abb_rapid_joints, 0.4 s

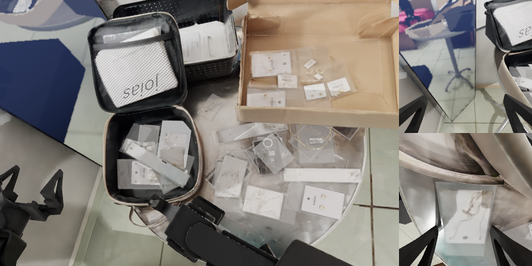R joints -62 28 106 -88 -66 -5 62, 378 -112 12, -1 -1 -100, 91 -42 0, 69. L joints -4 -5 2 104 4 1 -32, 443 239 117, 93 3 -38, 3 -100 -1, 99. Camera 378 -206 750, 28 16 -95, 14 -98 -13
T_ROB_R: MoveAbsJ [-61.7,28.1,106.5,-87.8,-65.6,-4.6,61.6], vmax, fine, tool0;
T_ROB_R: g_MoveTo 69.2;
T_ROB_L: MoveAbsJ [-3.9,-5.0,1.7,104.1,4.3,0.8,-32.4], vmax, fine, tool0;
T_ROB_L: g_MoveTo 99.3;

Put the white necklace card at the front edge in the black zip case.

T_ROB_R: MoveAbsJ [-61.6,27.9,106.4,-87.5,-65.7,-4.8,61.4], vmax, fine, tool0;
T_ROB_R: g_MoveTo 53.5;
